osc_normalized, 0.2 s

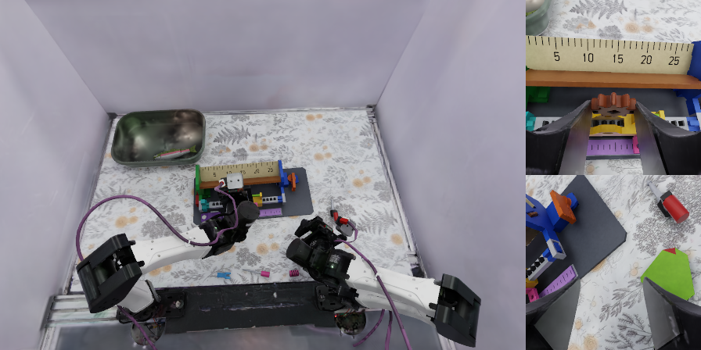R 204 -207 88, 87 -23 -44, -44 -76 -47, 68. L 313 27 145, 96 0 -28, 3 -99 10, 43. Camera -81 -27 966, 48 -3 -88, -4 -100 1

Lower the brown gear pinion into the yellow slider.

[0.000, 0.000, 0.000, 0.000, 0.000, 0.000, -0.46, -0.006, 0.000, -0.037, 0.018, 0.006, -0.005, 1.00]
